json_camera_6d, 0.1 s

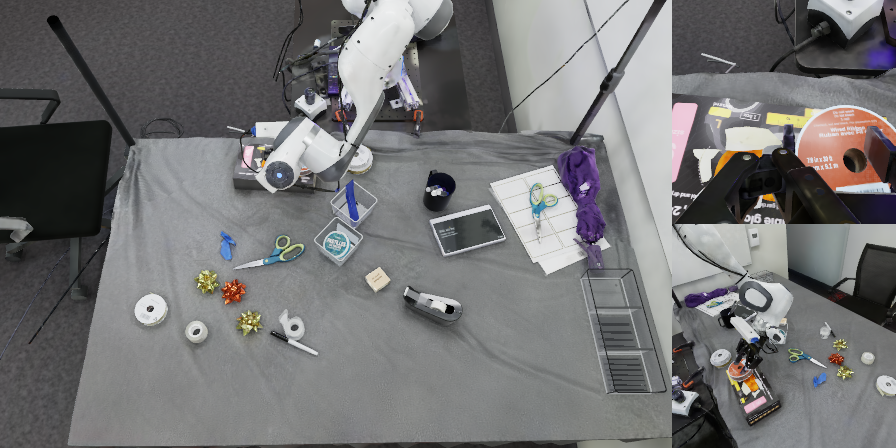R -131 -217 1540, 0 -31 95, 100 -1 0, 55. Camera 1392, 0 -45 -89
{"arm": {"position": [-0.131, -0.217, 1.540], "rotation": [-0.007, -0.952, -0.306, 1.000, -0.007, 0.001], "gripper": 0.055}}

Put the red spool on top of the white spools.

{"arm": {"position": [-0.137, -0.205, 1.558], "rotation": [-0.007, -0.952, -0.307, 1.000, -0.009, 0.005], "gripper": 0.055}}
